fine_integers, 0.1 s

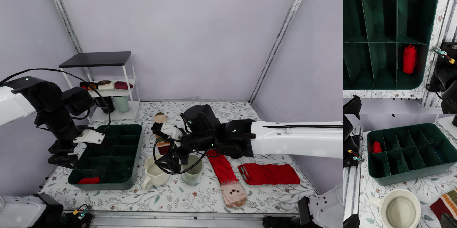R 177 48 191, 16 81 -56, 98 -19 -1, 94. L 164 325 187, -4 1 -100, -100 -5 4, 94. Camera -90 7 580, 77 2 -64, 2 -100 -1
17674,4796,19110,-18177,-14889,-9516,9414,16392,32508,18651,22678,-21505,-555,9372

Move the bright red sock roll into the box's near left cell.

17653,4788,19098,-18165,-14894,-9526,9466,16313,32397,19286,22642,-21587,-446,9499
